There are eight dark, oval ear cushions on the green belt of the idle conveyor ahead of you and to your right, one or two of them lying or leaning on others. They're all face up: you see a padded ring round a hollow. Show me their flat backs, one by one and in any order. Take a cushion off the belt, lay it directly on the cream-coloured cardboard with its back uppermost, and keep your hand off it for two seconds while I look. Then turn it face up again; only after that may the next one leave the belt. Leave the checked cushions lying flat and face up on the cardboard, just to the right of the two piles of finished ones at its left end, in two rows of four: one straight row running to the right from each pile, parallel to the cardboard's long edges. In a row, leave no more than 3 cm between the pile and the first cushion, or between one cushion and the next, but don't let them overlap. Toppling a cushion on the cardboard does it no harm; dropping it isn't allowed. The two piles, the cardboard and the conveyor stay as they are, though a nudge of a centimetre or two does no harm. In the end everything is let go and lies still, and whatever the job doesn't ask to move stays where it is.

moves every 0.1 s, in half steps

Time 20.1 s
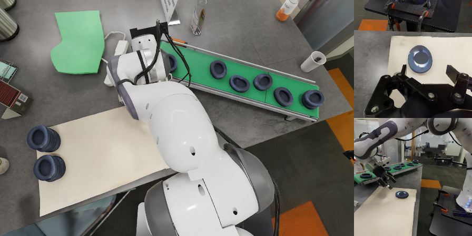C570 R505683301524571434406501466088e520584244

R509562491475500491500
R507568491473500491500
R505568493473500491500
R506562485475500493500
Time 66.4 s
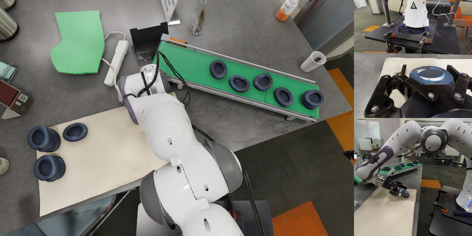C570 R513694281530539413406500467088e516601250

R499500510
R499496506
R500494502
R492486519
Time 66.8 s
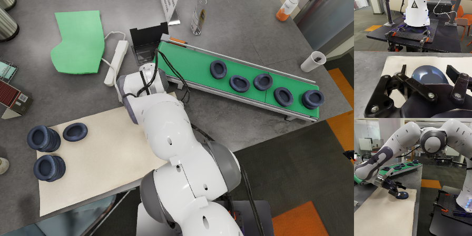C570 R513694282531539413406500466088e516602250

R485478538
R478468561513500504500
R475470574521500507500
R478476559521500507500
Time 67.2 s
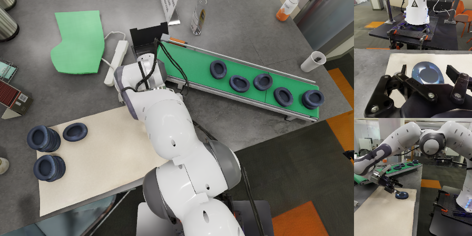C570 R510689290530545416406501466088e517604251

R479476551528500510500
R479476543536500513500
R479474543543500517500
R479464537547500518500
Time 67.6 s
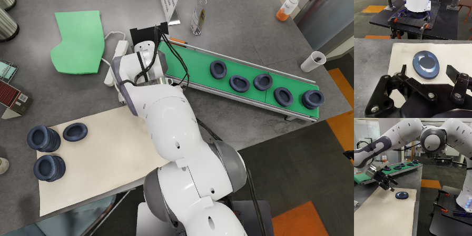C570 R507687300527560425406501466088e518599250

R483464524541500517500
R489468511536500513500
R495482495523500509500
R502494484513500506500
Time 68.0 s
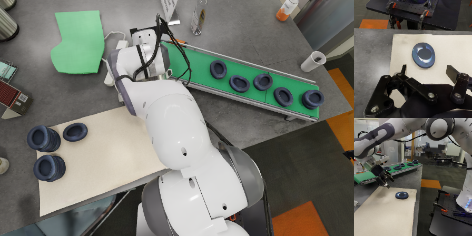C570 R505682305523573435406500466088e519587245

R505502479506500503500
R506508481
R504508483
R502504486
